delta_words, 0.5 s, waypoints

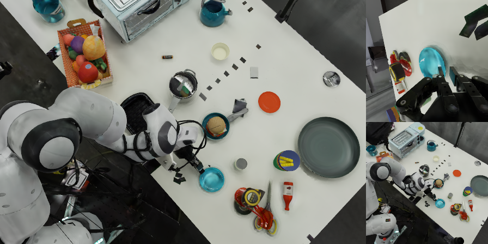R 67 1151 80, 50 68 -54, -47 73 49, 20. Camera 1179, 0 97 23, 100 0 0

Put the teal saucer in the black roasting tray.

R right 14 down 8 near 5 tipright 1 open 1
